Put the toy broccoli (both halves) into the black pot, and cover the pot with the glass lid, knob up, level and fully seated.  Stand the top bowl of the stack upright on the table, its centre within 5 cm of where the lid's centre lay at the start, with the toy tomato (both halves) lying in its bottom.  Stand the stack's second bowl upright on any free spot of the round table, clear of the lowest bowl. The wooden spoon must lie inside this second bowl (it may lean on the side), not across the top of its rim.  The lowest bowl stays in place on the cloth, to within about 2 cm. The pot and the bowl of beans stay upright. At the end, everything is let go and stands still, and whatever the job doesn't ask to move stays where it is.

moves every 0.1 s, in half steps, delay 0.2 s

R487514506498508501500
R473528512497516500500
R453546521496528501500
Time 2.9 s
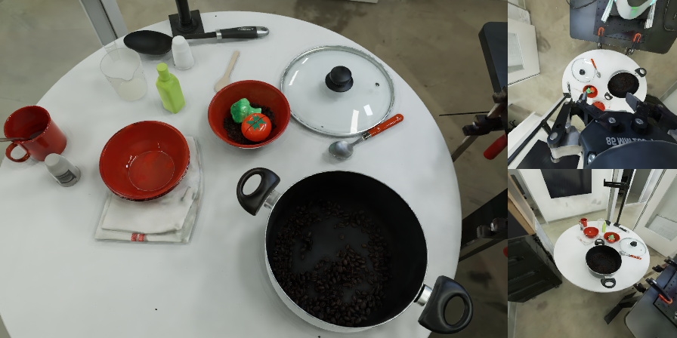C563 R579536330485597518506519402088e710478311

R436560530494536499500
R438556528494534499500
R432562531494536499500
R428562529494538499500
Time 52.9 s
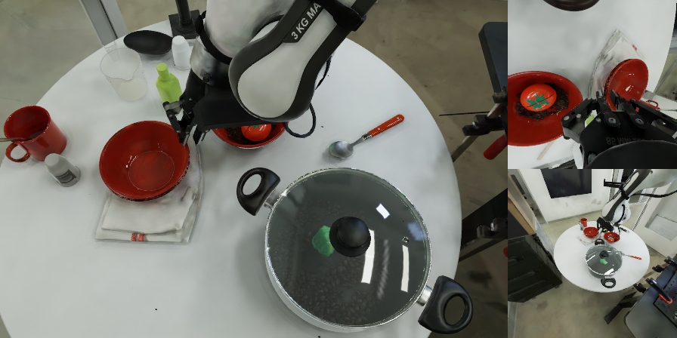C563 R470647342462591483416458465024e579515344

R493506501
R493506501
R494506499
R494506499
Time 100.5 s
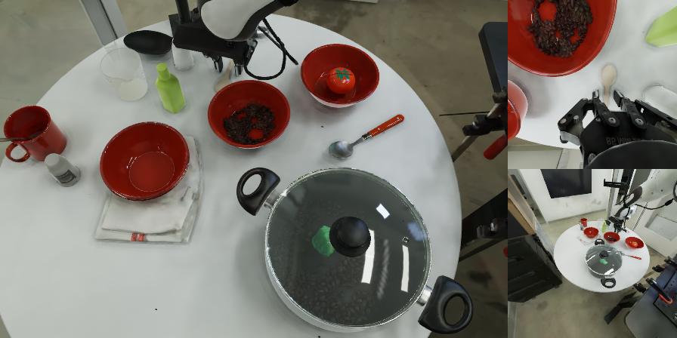C563 R486665399501600500404501530035e578544348

R500502500500500500479
R500502500500500500488
R500502500500500500489
R500502500500500500489
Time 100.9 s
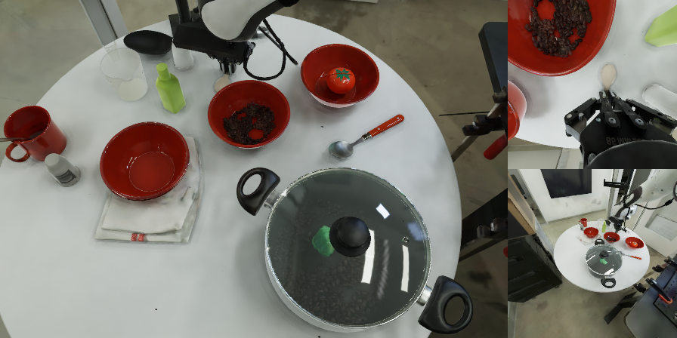C563 R486664399500600500404500530011e578543348

R500488500500500500489
R500476500
R500448500
R499424498
R500388497
R503362495
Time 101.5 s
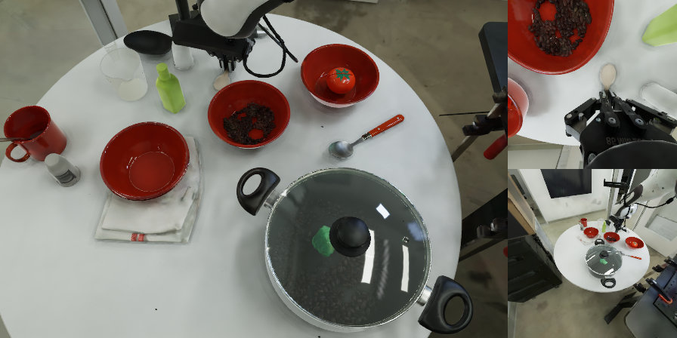C563 R485662400500600501404500530011e578540348

R507344489
R512334483496496498490
R500354448494486499490
R486378415494476502490
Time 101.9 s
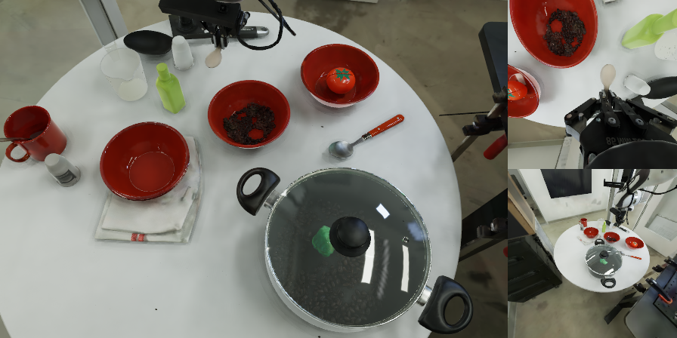C563 R483643401498600502405497530011e578526346

R477424394495470504490
R472464388495468504490
R467490395496468508490
R474502428498474507490
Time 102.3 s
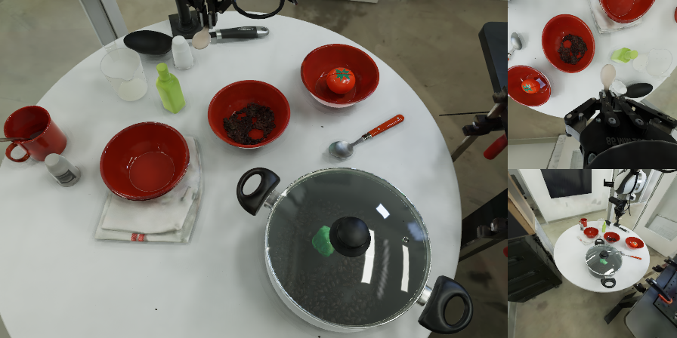C563 R479625391495600501403495522011e579511341

R470504436499474508490
R463498437501474510490
R455494428499472511490
R462492438501476510490
